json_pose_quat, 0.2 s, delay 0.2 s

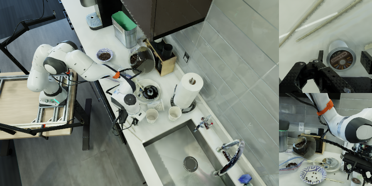R 625 -266 44, 9 1 -100, 0 100 1, 69. Camera 625 -707 1307, 2 46 -89, 100 -6 0
{"arm": {"position": [0.625, -0.266, 0.044], "rotation": [0.043, 0.001, 0.999, 0.006], "gripper": 0.069}}

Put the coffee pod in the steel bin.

{"arm": {"position": [0.631, -0.268, 0.033], "rotation": [0.054, -0.005, 0.999, 0.003], "gripper": 0.068}}
